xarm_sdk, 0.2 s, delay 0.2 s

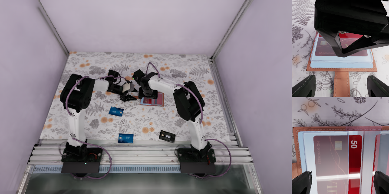R 357 -46 34, 21 -8 -97, -6 -100 7, 69. L 364 39 37, -4 -89 -45, -100 4 1, 58. Camera -110 4 850, 49 -4 -87, 0 -100 4
right.set_servo_cartesian([357.0, -45.8, 34.3, 175.7, -12.4, -2.3])
right.set_gripper_position(634)
left.set_servo_cartesian([364.3, 39.5, 37.2, 178.4, -63.6, -91.0])
left.set_gripper_position(530)

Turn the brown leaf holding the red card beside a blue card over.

right.set_servo_cartesian([361.5, -35.1, 52.0, 178.9, -13.8, -3.0])
right.set_gripper_position(643)
left.set_servo_cartesian([364.5, 39.4, 37.3, 178.5, -63.6, -91.1])
left.set_gripper_position(528)
